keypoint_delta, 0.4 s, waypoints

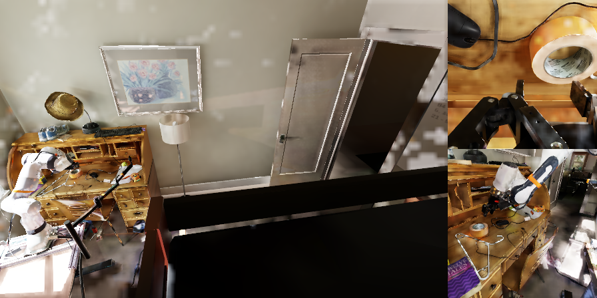R -1565 1330 1751, -9 87 49, -99 -1 -16, 52. Camera 1466, 0 53 85, 100 0 0

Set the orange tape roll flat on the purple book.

R501512508498503494507504496
